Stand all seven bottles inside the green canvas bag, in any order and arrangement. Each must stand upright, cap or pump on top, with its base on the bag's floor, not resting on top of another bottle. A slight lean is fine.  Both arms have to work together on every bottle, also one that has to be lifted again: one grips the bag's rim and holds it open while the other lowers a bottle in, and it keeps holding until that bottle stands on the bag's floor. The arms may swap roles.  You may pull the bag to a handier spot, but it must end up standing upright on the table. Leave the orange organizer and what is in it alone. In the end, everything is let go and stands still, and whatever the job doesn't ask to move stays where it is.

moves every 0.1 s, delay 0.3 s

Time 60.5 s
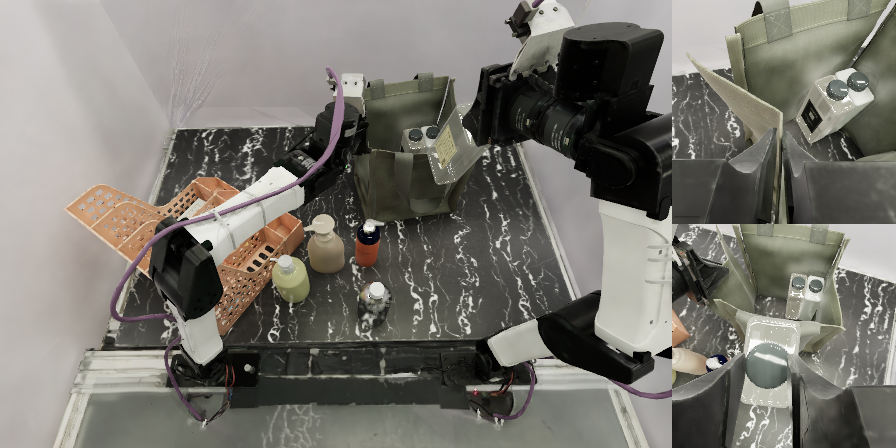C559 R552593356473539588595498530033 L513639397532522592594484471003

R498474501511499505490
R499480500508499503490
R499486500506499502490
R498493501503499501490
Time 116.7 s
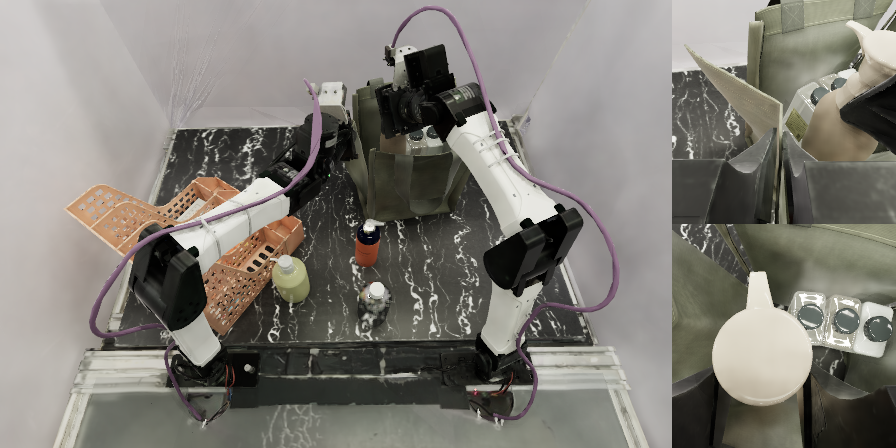C559 R530638400472561574593498537046 L507640395535518592592477470003

R536361459538504516490
R539369454535504514490
R547383454531504512490
R553396454527505510490
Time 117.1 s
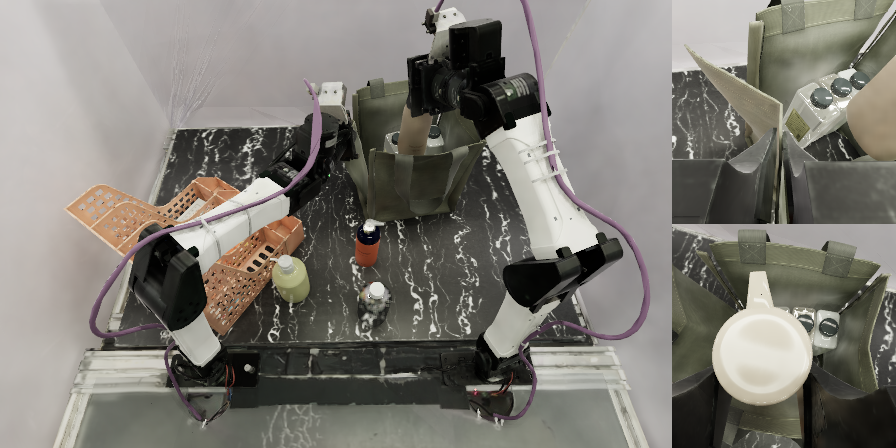C559 R542616395476546586596497528046 L507640395535518592592477470003

R556412455523505508490
R555424456520504506490
R551439459518503504490
R548449462517502503490
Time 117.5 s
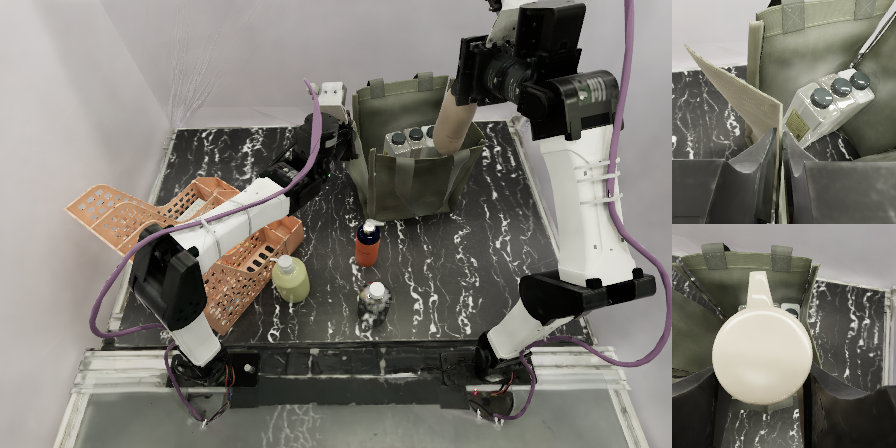C559 R561603386486541590599498516046 L507640395535518592592477470003

R545462470516502501490
R542474479515502499490
R533486495517500499490
R526491509521499498490
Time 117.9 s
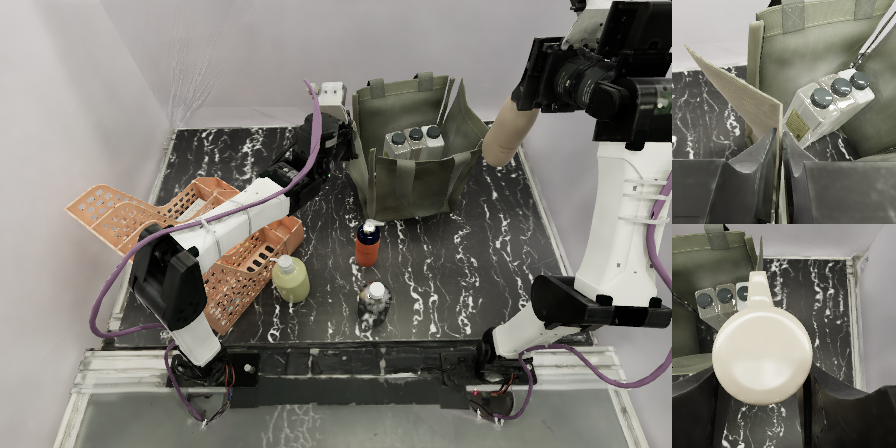C559 R584602376499546589600501501046 L507640395535518592592477470003

R519491523527498496490
R516485534533498493490
R513480542537498491490
R512476546539498490490
